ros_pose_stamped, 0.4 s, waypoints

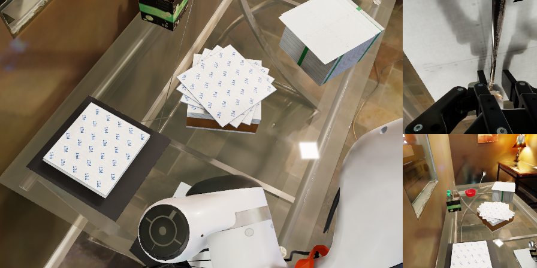R 317 150 38, 24 -20 -95, 64 77 0, 26. Camera 151 201 801, 45 -6 -89, -3 -100 6
pose: {position: {x: 0.3175, y: 0.1501, z: 0.0377}, orientation: {x: 0.338, y: 0.928, z: -0.053, w: 0.149}}
gripper: {position: 0.0257}

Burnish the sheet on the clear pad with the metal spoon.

pose: {position: {x: 0.3156, y: 0.1509, z: 0.0377}, orientation: {x: 0.338, y: 0.928, z: -0.056, w: 0.149}}
gripper: {position: 0.0000}
